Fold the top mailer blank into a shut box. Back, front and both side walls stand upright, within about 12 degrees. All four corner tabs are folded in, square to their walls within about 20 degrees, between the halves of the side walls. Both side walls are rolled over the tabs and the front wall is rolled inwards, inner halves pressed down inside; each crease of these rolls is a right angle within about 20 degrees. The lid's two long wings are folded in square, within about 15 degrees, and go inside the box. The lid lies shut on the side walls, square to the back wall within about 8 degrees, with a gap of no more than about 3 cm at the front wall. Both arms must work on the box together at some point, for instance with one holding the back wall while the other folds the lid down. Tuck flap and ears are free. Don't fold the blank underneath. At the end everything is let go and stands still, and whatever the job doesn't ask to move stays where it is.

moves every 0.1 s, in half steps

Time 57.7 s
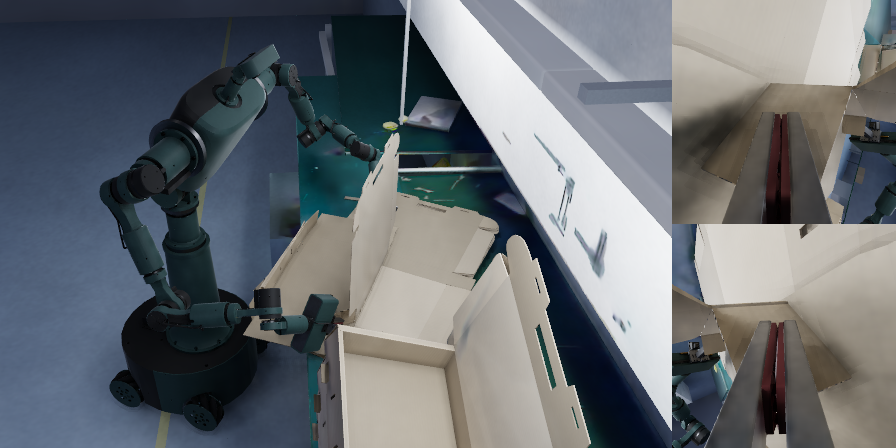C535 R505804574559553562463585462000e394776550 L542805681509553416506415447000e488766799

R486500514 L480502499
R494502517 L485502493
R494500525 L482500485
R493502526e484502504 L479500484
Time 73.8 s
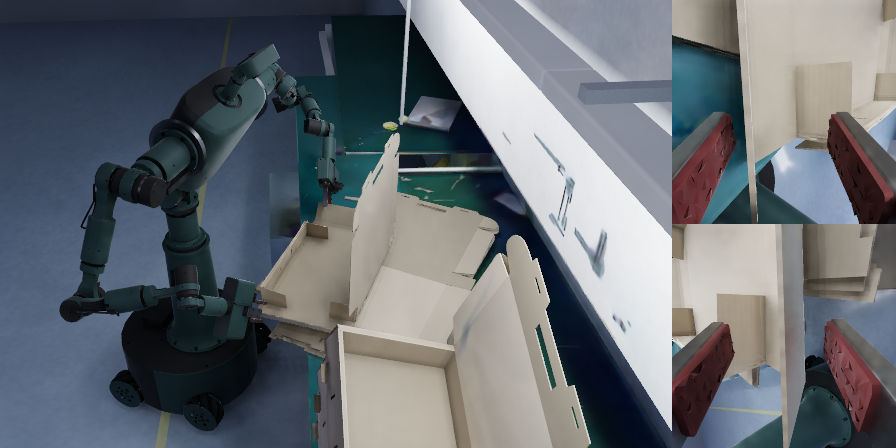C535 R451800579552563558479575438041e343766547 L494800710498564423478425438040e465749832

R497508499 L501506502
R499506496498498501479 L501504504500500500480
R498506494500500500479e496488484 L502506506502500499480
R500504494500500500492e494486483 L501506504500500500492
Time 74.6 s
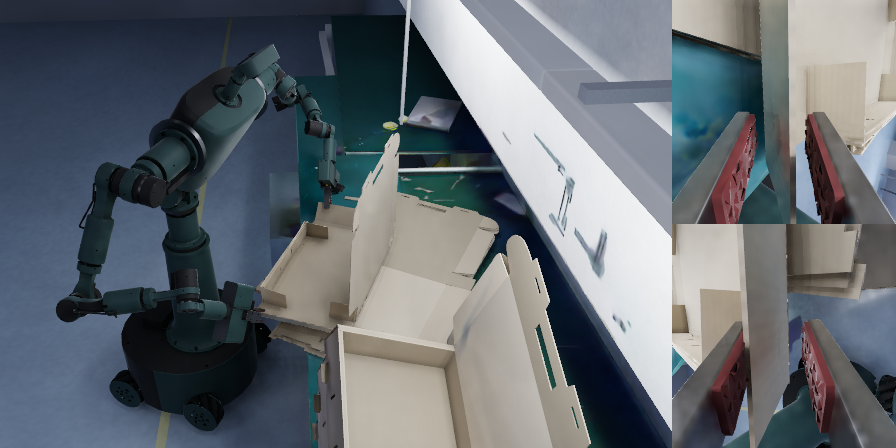C535 R451803577551563558479575437014e342764544 L495803711498564424478425438014e465748832

R499506496500500500479e493484481 L501504504500500500480
R497506492498500501494 L501506504500498500493
R499504496 L501504504
R499504498 L501504504
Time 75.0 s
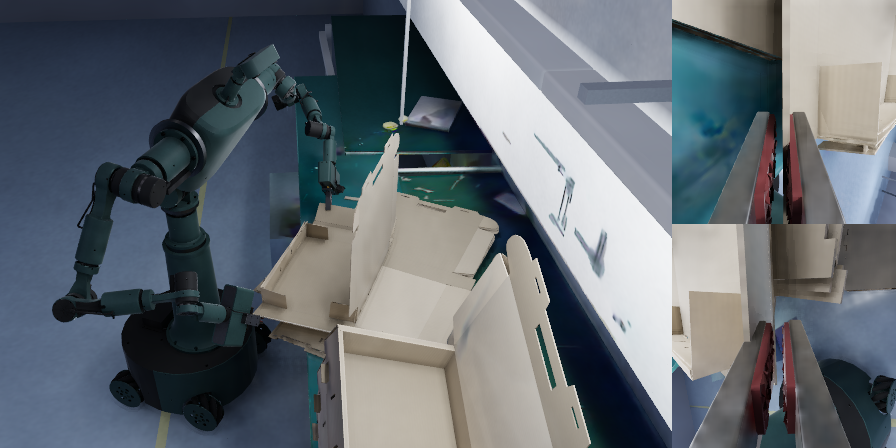C535 R450804575551564557479574436004e341762542 L495804713498565424479426437003e464748833

R499504496 L501504504
Re496488489
Re496490489
hold
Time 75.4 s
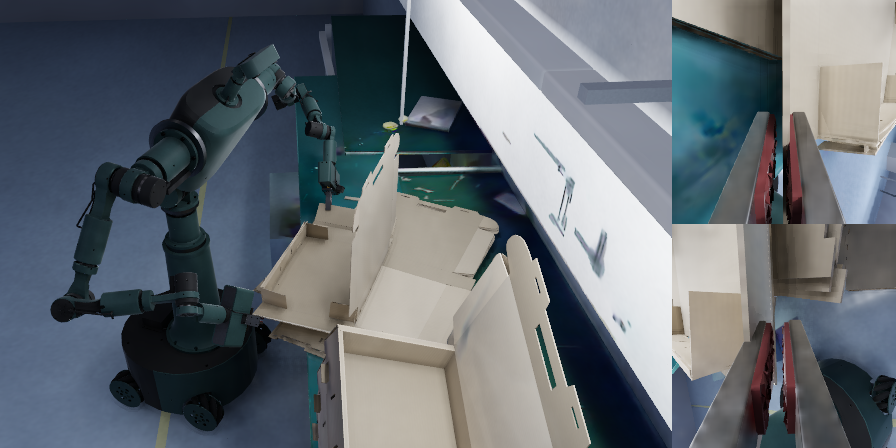C535 R450804575551564558479574437004e341761540 L495805713498565424479425437003e464748833

hold
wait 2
R502492506492500501497 L498490494509502497498
R504482511482500504497 L496482489519502493498
R504478511479500508497 L500476487521500492498
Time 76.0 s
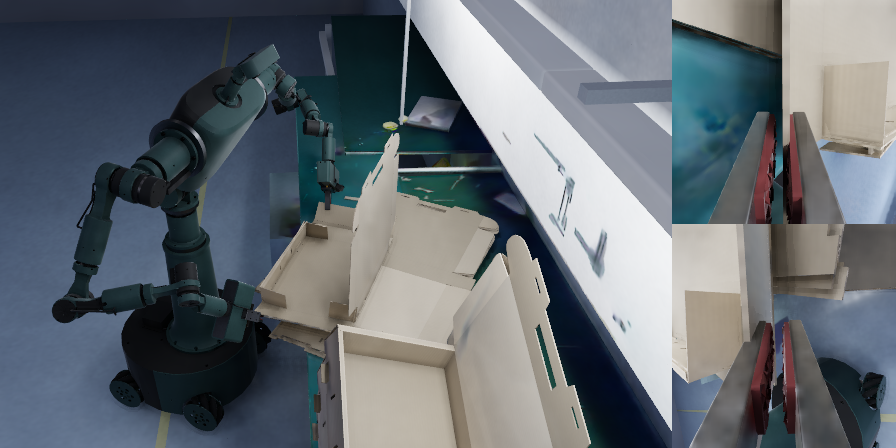C535 R450803577549569553477569432004e341761540 L495804713499571429477431431004e464752830

R503482508485500506497 L498482490515500494498
R503482509486500503497e522500484 L500482487512500493498
R504480511481500505497e534504483 L497480486517500494498
R505478513479500508497 L497476486519500493498
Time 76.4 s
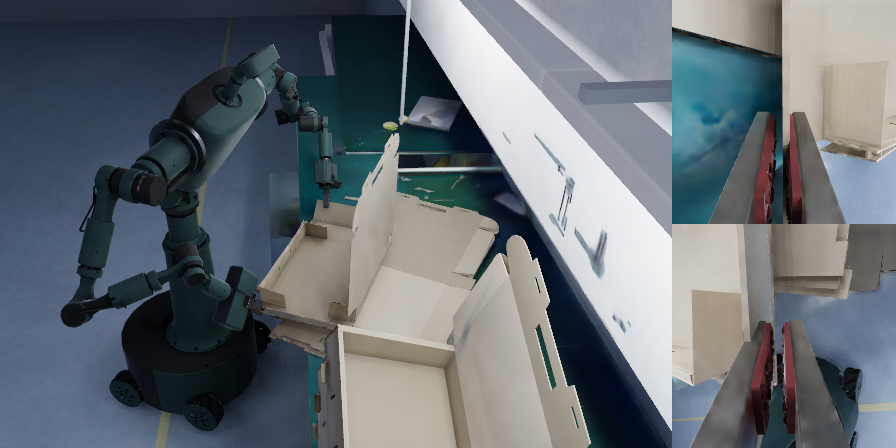C535 R451799579545579542473557422004e348762536 L494799710503581441474444421003e469762819

R505482509487500505497 L500480487514500493498
R506484511486500503497 L501482485514500493498
R506484517481500505497 L496482482519502493498
R509480518479500506497 L499478479518502491498
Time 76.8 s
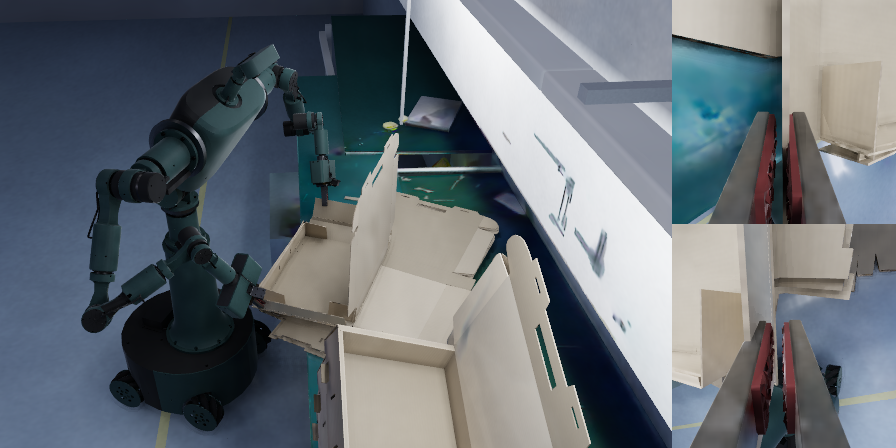C535 R451796581542585533471546416004e358765535 L493796708506587451472455415003e477769806

R507484514484500504497 L498482482512500493498e503546403
R507486514487500505497 L498484482514500493498e492548392
R507486519483500506497 L492484477517500494498
R510484522481500505497 L495482476517502494498
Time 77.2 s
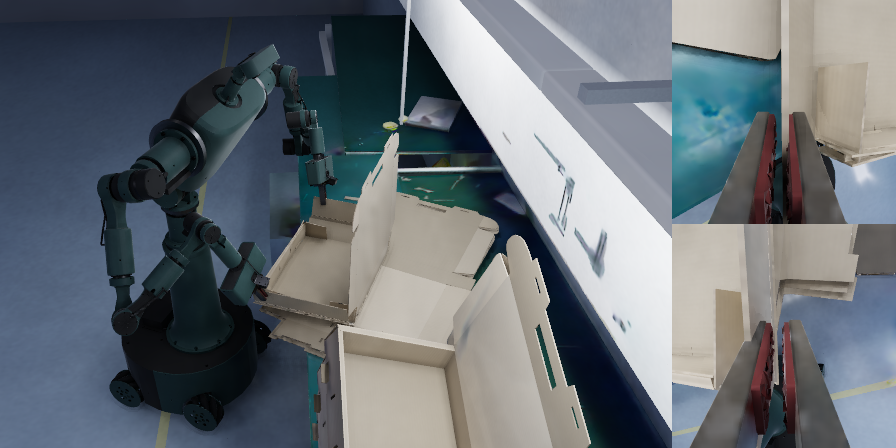C535 R453792585537591520469532410004e377769537 L492792704511593464470469410003e476779778

R506488517485500506497 L493488481513500495498
R508488516484500504497 L492488479513500495498e425524366
R508488521482500504497e581520553 L489488476518500496497
R509486524481500507497e583522570 L490486474518498496497
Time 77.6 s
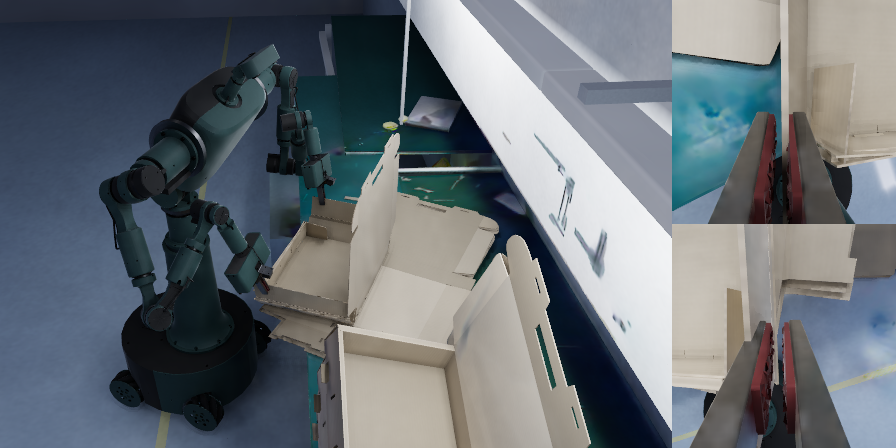C535 R454789589533594507468519407004e393772545 L491789699516596476468482407004e463783751

R508490521485500506497 L493490481513498495498
R510492522486498503497 L492492479513498495498e437486421
R508494523482498504497e555510567 L489494476518498496498
R509492524481500505497e551510581 L491494476519498495498
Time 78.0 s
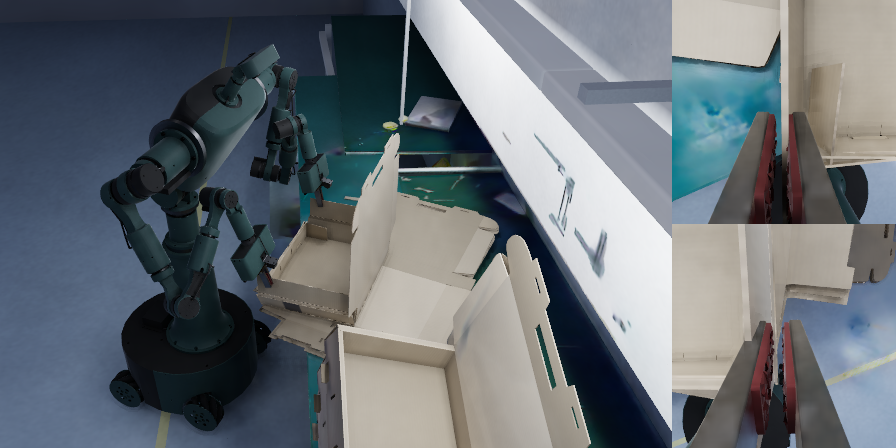C535 R456787593530595495467505406004e407774557 L490788694521597488467495406004e451780733

R506494523487500505497 L493494481515500494498e448478446
R508496523485500506497 L491496480513500495498e442476451
R509496524481500507497 L489498476518498496498
R510494528481500507497e530500570 L491496476519498495498
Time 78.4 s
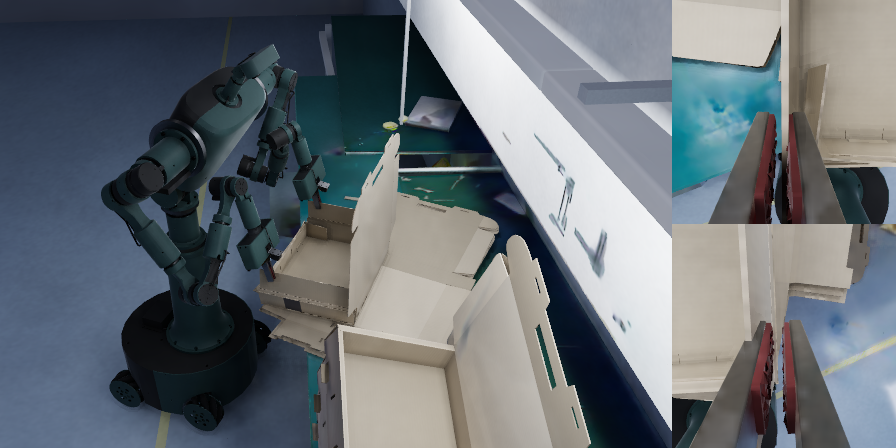C535 R458786598525595482468491406004e415773568 L488787690525597501468509406003e442776723

R508496521485500506497e513504564 L493496481515500494498e455474465
R504500516496500501514 L493500488504500499514e458482479
R504504511504500499510 L494504489496500501510
R503504509506500498515 L497504491496500501515
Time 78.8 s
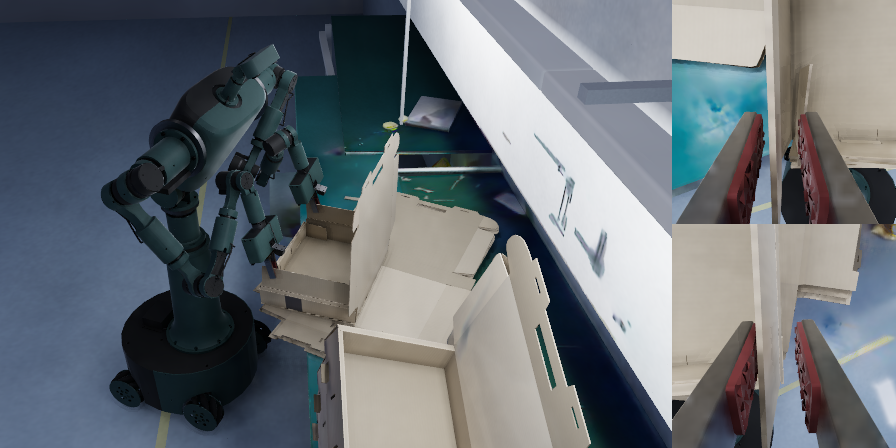C535 R459786602524595479468487406015e417773575 L487787687526596504467513406014e436773719

R503504509504500499511e482510520 L497504491496498501512
R506504517506500498525e481512528 L494504483494498502525e469488490
R505506526508500497521 L491506476492500503521e465484487
R508506527506500498508 L488506474492498503507
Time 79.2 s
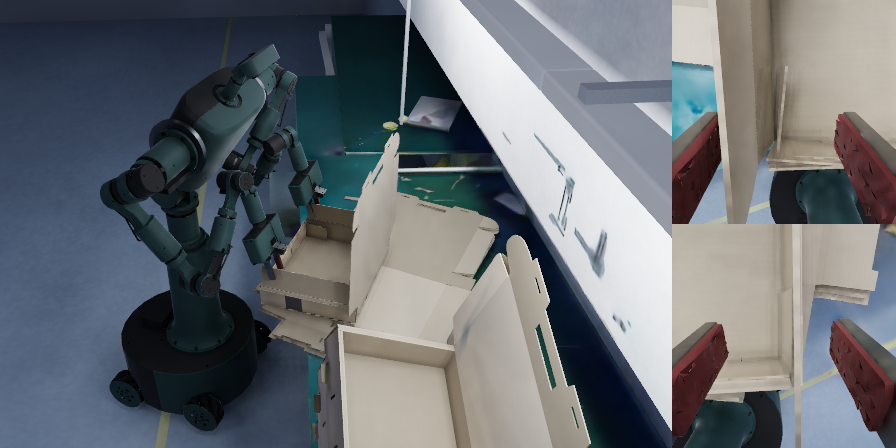C535 R460787605526595483468492405047e414775579 L486788683525597500467508406047e431771718

R510504526506502498500 L489506476495498504500
R507502519e485508529 L493504481
R506506517504500499516e481510528 L493506481496500501516
R506512523506500498516 L492510477494500502516
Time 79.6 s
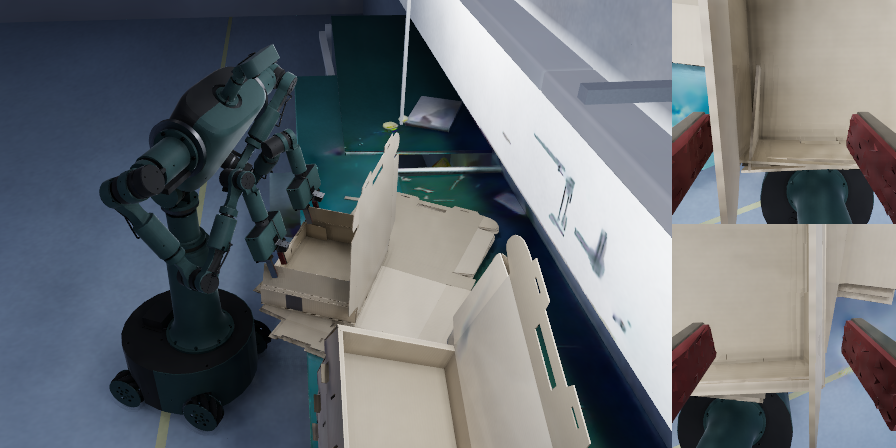C535 R462788610528595487468496405058e412776584 L484789679523597497467505406058e429770717

R507512525506500498505 L492512477494500502505
R507512525 L492512477
R508512523504500499500e485506523 L490512478496498501500
R507516519504500499506e479508523 L493516481496498501506
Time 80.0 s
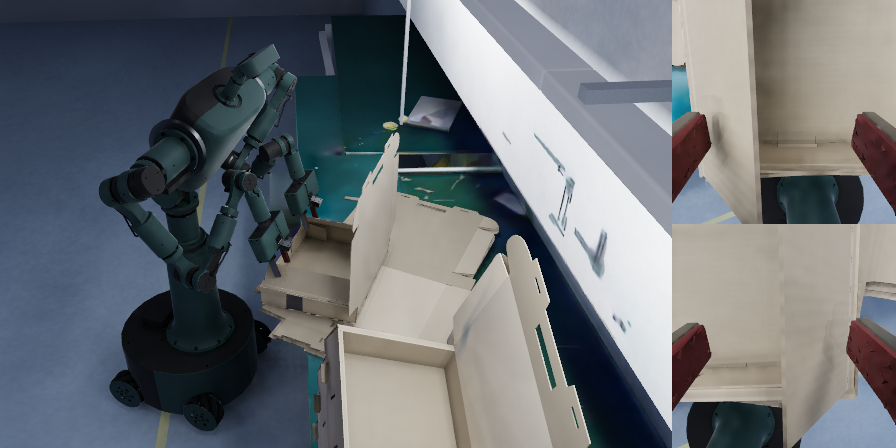C535 R463791615529595490468500405065e409777587 L482792673523597493467501406065e427769717

R504520516502500499506 L494522485498500501506
R503522514 L495522487
R506522515 L493522488e482496502
R506502504 L501502496e489492493
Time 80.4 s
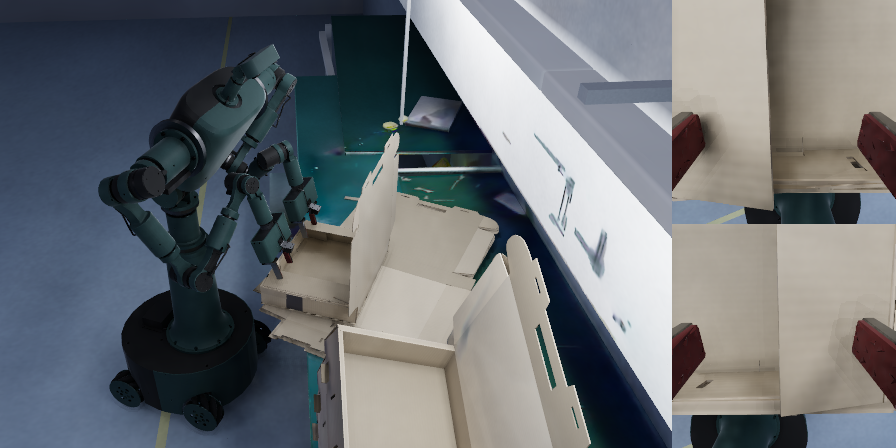C535 R465795618529595491469501405069e407778588 L481796670522597492467500406068e424769718

R505482492e504498518 L507482502
R505478490e504498522 L511478502
R506478493 L512478504
R508476493 L512476504
